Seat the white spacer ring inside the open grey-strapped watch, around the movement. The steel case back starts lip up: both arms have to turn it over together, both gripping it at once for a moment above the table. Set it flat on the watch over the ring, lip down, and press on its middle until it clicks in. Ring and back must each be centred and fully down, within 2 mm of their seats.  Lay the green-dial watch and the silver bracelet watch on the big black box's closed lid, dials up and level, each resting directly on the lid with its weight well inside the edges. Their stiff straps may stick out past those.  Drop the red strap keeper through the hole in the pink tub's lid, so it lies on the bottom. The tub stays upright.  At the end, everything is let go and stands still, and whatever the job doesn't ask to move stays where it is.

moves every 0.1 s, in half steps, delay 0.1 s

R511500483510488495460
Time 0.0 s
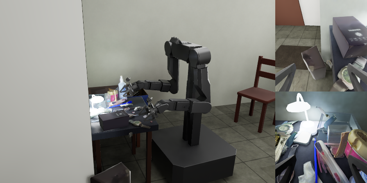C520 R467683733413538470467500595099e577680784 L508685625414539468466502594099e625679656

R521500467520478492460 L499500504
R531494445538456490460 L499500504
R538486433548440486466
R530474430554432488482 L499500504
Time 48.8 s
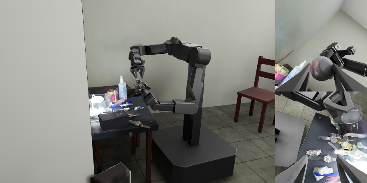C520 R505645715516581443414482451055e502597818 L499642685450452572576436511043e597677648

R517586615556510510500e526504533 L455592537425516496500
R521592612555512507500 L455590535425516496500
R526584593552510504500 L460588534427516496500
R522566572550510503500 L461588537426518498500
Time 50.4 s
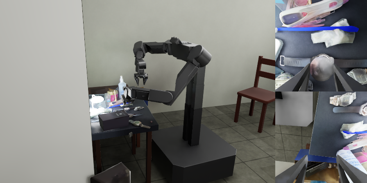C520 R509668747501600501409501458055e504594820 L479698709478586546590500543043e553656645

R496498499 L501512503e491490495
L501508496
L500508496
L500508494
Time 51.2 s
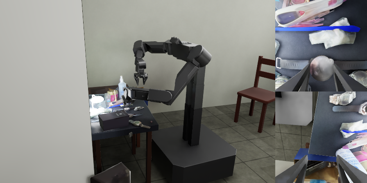C520 R508668747500600501409500458055e503592820 L479700710479586546590500543043e552655645

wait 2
L501508498
L503516499
L503518497
L505520498
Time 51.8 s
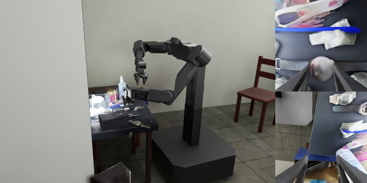C520 R508668747500600501409500458055e503592820 L478700710479586547590499543043e552655645

L505518498
L505516498
L505512498
L505510498
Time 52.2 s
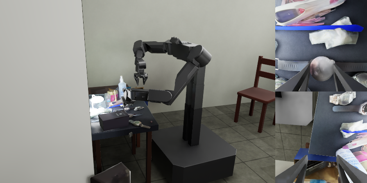C520 R508668747500600501409500458055e503592820 L478702710479586547590499543043e552655645

L504508500
L504508500
L506506500
L504504500
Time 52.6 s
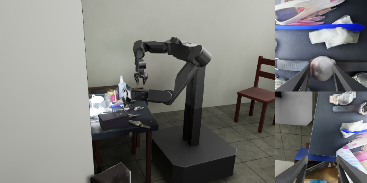C520 R508668747500600501409500458055e503592820 L478702710479586546590499543043e552655645

Le498496493
Le498496493
hold
L496492505
L498494506
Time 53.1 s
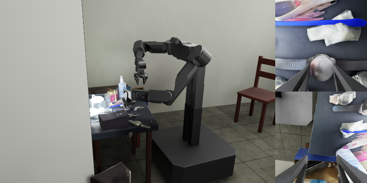C520 R508668747500600501409500458055e503592820 L479704709479587545590500543043e552655644

L499494504
L497494503
L497496501
L497496501
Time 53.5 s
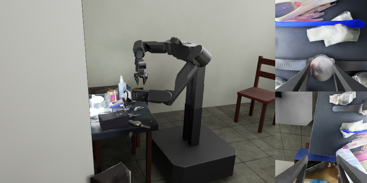C520 R508668747500600501409500458055e503592820 L479704710479587545590499543043e552655644

L497498503
L496502505
L498506506
L499510502
L501512498
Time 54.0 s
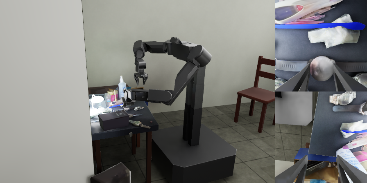C520 R508668747500600501409500458055e503592820 L479703710478586546590499543043e552655644

L501512496
L501510498
L501508498
L501508498
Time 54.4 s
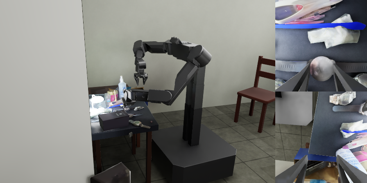C520 R508668747500600501409500458055e503592820 L479704710479586546590499543043e552655644

L500506500
hold
hold
hold
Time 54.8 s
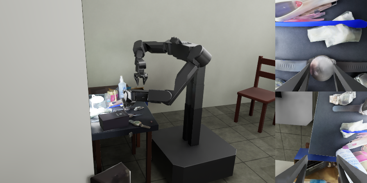C520 R508668747500600501409500458055e503592820 L479705710479586546590499543043e552655644

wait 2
L500500500500500500513
L500500500500500500513
L500500500500500500509
hold
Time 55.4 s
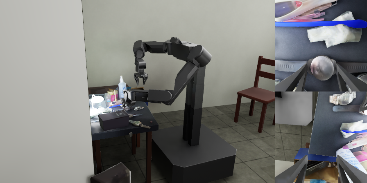C520 R508668747500600501409500458055e503592820 L479705710479587546590499543054e552655645

hold
hold
L500478500
L500458500
L507428481503496503500
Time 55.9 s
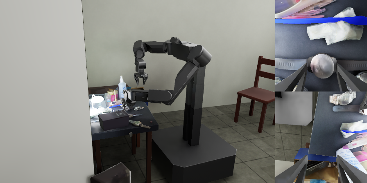C520 R508668747500600501409500458055e503592819 L480704709481588543590498543055e552655644

L511408453502490505500
R489506483500500500460e485490477 L528428406500480504500
R478512468500500500460e473492462 L544462369498470499500
R452526444502500501472 L559490362498466495514
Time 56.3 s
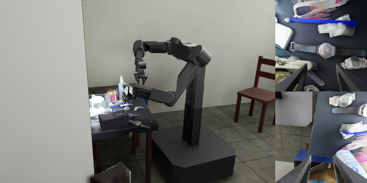C520 R508668745500600500410500457031e501591817 L481690697476589540585499553055e557655637

R435540429501504498493 L560492366497466497514e591504410
R422550416 L555486373497468497508e584488410
R421556413503506499500 L557492363492470497500
R425566415503508497500 L560504373495470496500
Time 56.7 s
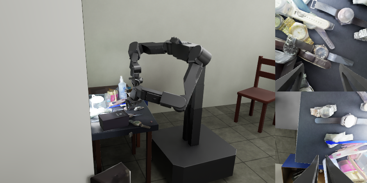C520 R496674729498600499410498456013e493594800 L491689669471591529569499573068e574656620

R427574420503508497500 L559510379496468494500
R434580431503508499500 L545514406496470494500e562478446
R438584443504506500500 L533512433497474497500e543476458
R460576470505506498500 L526520471494490498500
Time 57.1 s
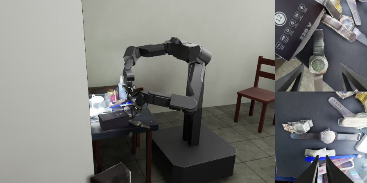C520 R483685712499600498410498456013e487600781 L499692647470594518549499587068e587654610

R474568490504508500500e505550470 L512520496500496500500
R493554508503506497500e507544494 L514524507
R500546511502508494500 L514524507e503492491
R497528508 L511516504e500486487
